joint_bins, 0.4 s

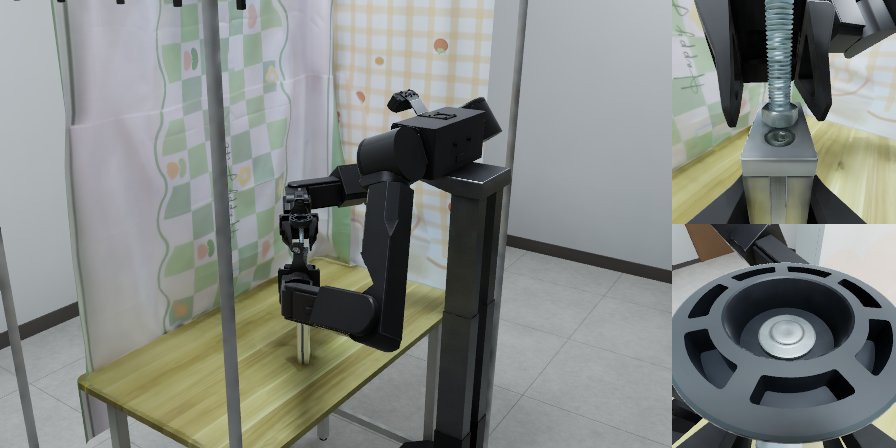R joints -54 0 72 -68 -52 71 24, 275 183 322, -62 69 -39, 74 67 0, 44. L joints -22 -37 -1 105 24 -45 15, 272 186 266, 55 -83 0, -83 -55 0, 30. Camera -742 1464 979, 54 -77 -34, -82 -58 0

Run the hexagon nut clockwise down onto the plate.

135 138 128 100 124 102 138 29 129 127 127 127 130 127 127 0
